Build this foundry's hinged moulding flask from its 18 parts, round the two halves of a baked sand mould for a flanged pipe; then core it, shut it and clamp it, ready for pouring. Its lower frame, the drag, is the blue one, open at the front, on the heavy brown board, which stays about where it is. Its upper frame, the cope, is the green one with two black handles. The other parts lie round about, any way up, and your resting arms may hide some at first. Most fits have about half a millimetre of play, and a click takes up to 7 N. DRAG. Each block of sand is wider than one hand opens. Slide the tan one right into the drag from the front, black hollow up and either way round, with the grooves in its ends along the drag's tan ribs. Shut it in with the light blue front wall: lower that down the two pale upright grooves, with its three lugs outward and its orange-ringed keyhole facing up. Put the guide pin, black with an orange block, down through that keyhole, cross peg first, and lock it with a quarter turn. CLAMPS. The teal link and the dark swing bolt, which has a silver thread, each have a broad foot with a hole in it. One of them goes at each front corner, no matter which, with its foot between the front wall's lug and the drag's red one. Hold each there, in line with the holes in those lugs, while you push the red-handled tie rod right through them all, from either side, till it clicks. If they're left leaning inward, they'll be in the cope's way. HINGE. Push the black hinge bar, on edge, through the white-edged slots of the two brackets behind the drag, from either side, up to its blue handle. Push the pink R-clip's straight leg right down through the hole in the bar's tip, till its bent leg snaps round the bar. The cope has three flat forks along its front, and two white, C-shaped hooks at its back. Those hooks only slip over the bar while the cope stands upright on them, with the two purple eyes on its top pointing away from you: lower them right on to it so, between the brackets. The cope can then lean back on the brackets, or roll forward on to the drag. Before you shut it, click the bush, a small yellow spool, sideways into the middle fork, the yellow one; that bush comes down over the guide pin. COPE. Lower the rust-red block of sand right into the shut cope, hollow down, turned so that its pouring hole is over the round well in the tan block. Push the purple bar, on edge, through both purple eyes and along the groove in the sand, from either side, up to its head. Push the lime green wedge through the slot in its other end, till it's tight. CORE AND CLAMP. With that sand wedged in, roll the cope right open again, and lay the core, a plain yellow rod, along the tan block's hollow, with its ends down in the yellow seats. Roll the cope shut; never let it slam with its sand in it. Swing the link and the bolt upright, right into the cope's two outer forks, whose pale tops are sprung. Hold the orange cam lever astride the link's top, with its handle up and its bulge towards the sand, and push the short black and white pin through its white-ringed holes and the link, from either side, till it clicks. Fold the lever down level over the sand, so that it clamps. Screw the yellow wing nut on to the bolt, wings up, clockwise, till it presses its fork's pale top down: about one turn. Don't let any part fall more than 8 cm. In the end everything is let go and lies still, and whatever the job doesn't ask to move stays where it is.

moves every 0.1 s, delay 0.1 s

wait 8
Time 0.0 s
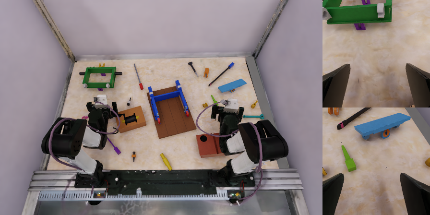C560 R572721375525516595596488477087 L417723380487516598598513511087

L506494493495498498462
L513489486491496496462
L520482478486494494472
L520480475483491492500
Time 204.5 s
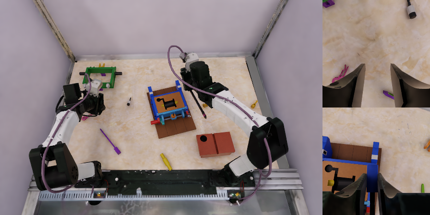C560 R515689392471551581594497535016 L416712371524568569593503464039

R452499473502481502490
R453499472501481502490
R453500472501481502490
R453501471501481502490
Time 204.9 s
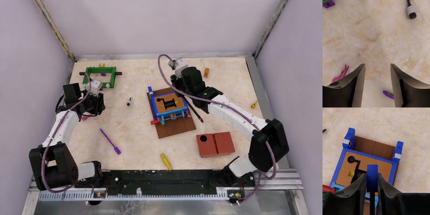C560 R503689384458551575587497550016 L416712371524568570593503464039

R453503470501480502490
R454504470501480502490
R454505471500480502490
R453506471500481502490
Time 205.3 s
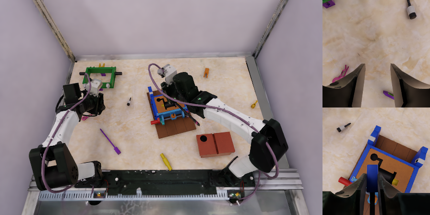C560 R492689374446551567577497564016 L416712371524568570593503464039

R452508471500481502490
R451513471500481502490
R450518472500480501490
R451520473499481501490
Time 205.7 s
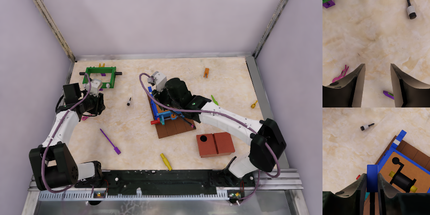C560 R481690365435550558565498576016 L416712371524568570593503464039

R452524473499481501490
R453526473499481501490
R454526474500482502490
R455530474500482502490
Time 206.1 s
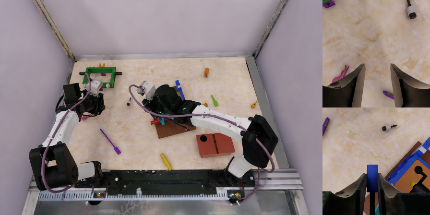C560 R470695357428552546553498585016 L416712371524568570593503464039

R457534474500483502490
R459537474500484502490
R462542475499484502490
R463543475499485502490
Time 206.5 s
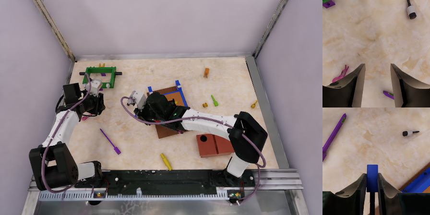C560 R461704350423552536541498591016 L416712371524568570593503464039

R465542477499485502490
R467544477500486502490
R468545477500486503490
R470546477500487503490
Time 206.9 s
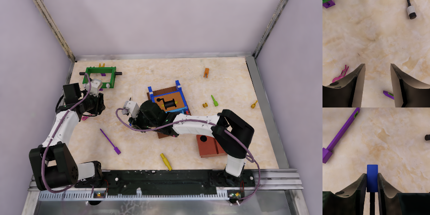C560 R453715345420553528531498595016 L416712371524568570593503464039

R472548479499488503490
R475547480500489503490
R480538483500491503490
R485532486500492503490
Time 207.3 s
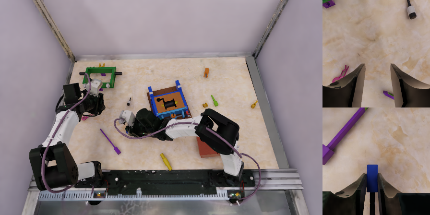C560 R448728341418553521524498597016 L416712371524568570593503464039

R489525489500494503490
R490518491500495504490
R493516491499495502490
R494513490499495502490
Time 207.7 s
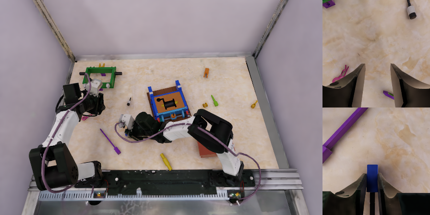C560 R446733341417552520522497597016 L416712371524568570593503464039

R494512490498495501490
R495513490498496501521
R496514490498496500521
R497512491498496500520
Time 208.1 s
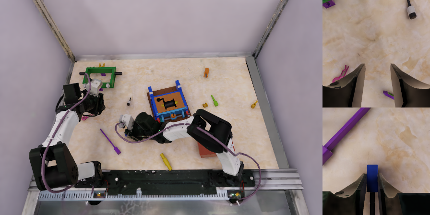C560 R445733340416550519521498598034 L416712371524568570593503464039

R498510492498497499500
R500506494
R500503497
hold
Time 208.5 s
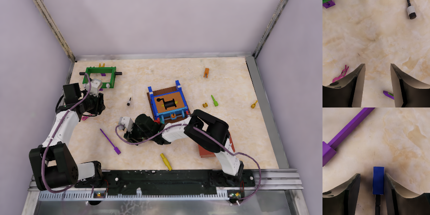C560 R444736338415550516518499598036 L416712371524568570593503464039

R505497500
R508493500
R511489499
R512484500
